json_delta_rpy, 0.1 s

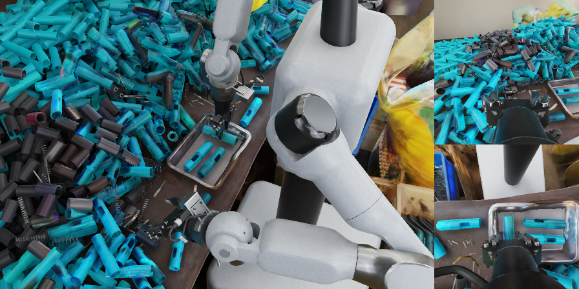R 287 -87 25, 0 0 -100, 10 99 0, 29. L 296 316 156, 78 -23 -58, -28 -96 2, 88. Camera -105 830 1217, 26 -57 -78, -91 -41 0

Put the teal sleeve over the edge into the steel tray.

{"right": {"position": {"x": -0.6, "y": -3.5, "z": -0.5}, "grip": 0.23}}
